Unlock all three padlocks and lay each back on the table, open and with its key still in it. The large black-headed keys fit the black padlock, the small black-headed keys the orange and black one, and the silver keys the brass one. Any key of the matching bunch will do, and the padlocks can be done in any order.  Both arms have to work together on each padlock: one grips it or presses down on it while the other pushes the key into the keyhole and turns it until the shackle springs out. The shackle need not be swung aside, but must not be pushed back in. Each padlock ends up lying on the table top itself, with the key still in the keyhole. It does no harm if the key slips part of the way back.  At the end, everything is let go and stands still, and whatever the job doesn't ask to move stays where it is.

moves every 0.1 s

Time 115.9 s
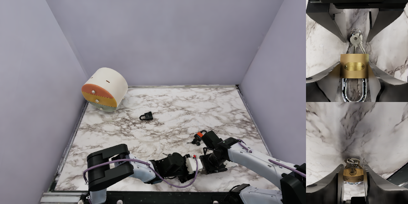C549 R552708311496600499521500402036 L540704311586547521521505402048

L501489500
L500490500
L500490500
L500490500
L500490500
L500490500
L500490500
L500490500
L500490501
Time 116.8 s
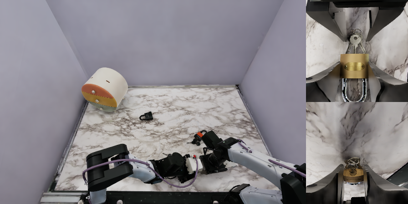C549 R552708311496600499521500402036 L539704310586548520521504402048

L501490501
L502490501501500497490
L504490501501500496490
L504490502501500496490
L504490502501500496490
L505491501501500496490
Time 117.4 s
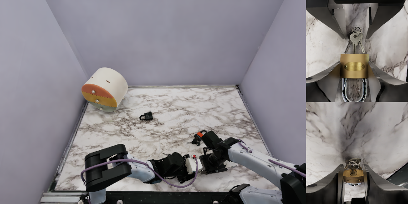C549 R552708311496600499521500402036 L538704310585549520521504402048

L505491501502500496490
L506491502502500496490
L505491502501500496490
L505491503501500496490
L505491502501500496490
L505491501501500496490
L505491501501500496490
L505492501501500497490
L504494501
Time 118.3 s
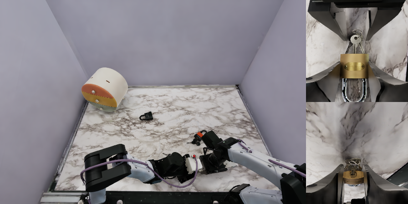C549 R552708311496600499521500402036 L539703310586547521521504402048

L503495501
L502497501
L502498501
L502498501
L502498501
L502498501
R500500501500500500480 L502498500
R500500501500500500480 L502498500
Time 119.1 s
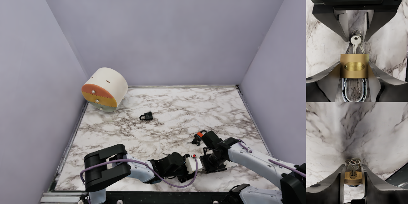C549 R552708312496600499520500402025 L539703310586547520521504402048

R500500500500500500486 L502498501
L502498501
L502498501
L502498501
R499499501501499500500 L502498501
R497497503502498500500 L502498501
R496497502502497500500 L502498500
R495497502502497499500 L502498500
R493498500502497500500
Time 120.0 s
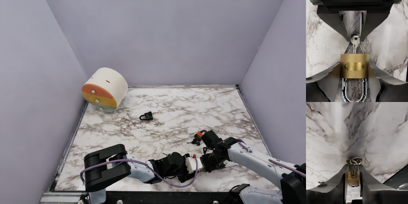C549 R552707312497600501521501402019 L539703311586547521522505402048

R492498499501497500500
R492498498
R491498497
R492498497 L501498500
R492498497 L501498500
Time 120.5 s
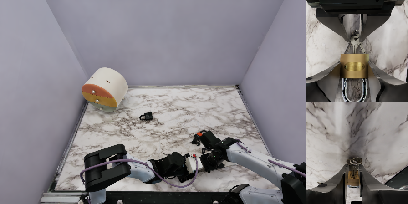C549 R552707313499600502523502403019 L539703311586547521522505402048

R492498497499500503500 L502498500
R492498498499500503500 L502498499
R492498498500499503500 L502498499
R492498497499499503500 L502498500
R493498497499499503500 L501498500
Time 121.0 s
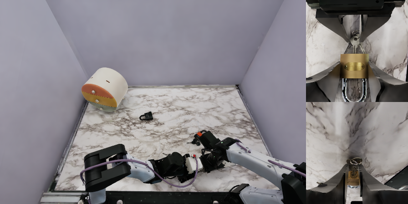C549 R552707312500600502523502403019 L539703310586547521521504402048

R494498497499499503500 L502498501
R494498498499499503500 L502498501
R495498499499499503500 L502497501
R500500500500500500500 L502497501
L501498501
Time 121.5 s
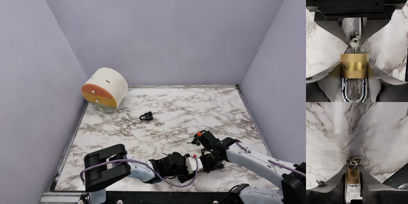C549 R551707312499600501523502403019 L539703310586547520521504402048

R502501500 L501498501
R504502501
R504502501
R505502501
R505502501
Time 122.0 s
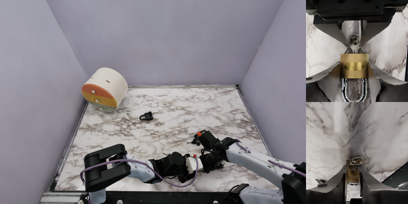C549 R550707312497600501523502403019 L539703310586547520521504402048

R506502501501501497514
R506502501501501497514
R506502501501501497511
R506502501 L495507499
R506502501 L492511498499500504490
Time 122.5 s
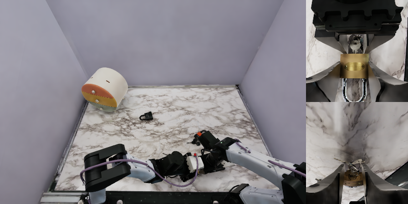C549 R550707312497600501523502403032 L541699311588542521521505402048

R505502501 L492512498499500504490
R505495500 L492512498499500504490
R504488499 L492511497499500504490
R510479501500495499500 L492513497499500504490
R515474503500491499500 L492514497499500504490
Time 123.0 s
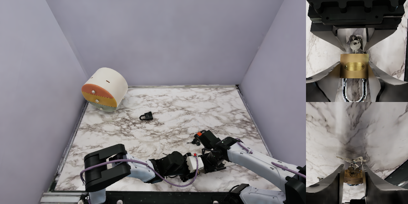C549 R551704313498600503524503403032 L541700311588543521521505402048

R519476503500488499500 L493514498499500504490
R520484499499481498500 L494514498499500504490
R519491496498475497500 L494515499499500503490
R513495496498478498500 L494515498499500503490
R510493500498478498500 L494515498499500503490
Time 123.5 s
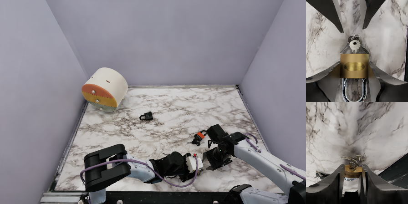C549 R557699314499600504540504409032 L541700311588543521521505402048

R506493502498478498500 L495515498499500503490
R505492504499479498500 L496515499499500503490
R504492505499479499500 L496515499499500503490
R503492504499480498500 L496515499
R502491504499480498500 L496515498
